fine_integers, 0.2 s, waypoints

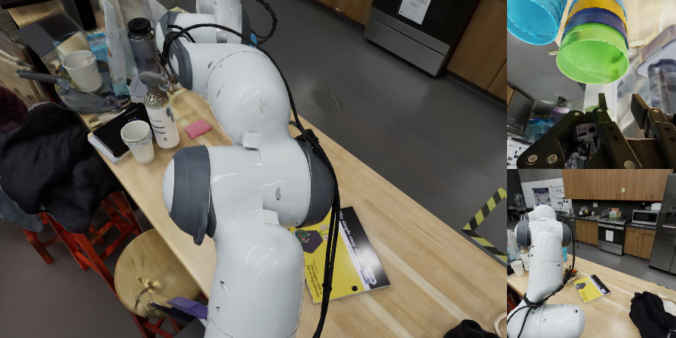R 514 692 284, 28 58 -76, -93 36 -7, 34. Camera -2 -39 821, 43 46 -78, 73 -68 0
51358,69227,28370,-14325,20364,4405,3381

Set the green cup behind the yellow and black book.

50864,69985,25946,-14308,20424,4418,3356
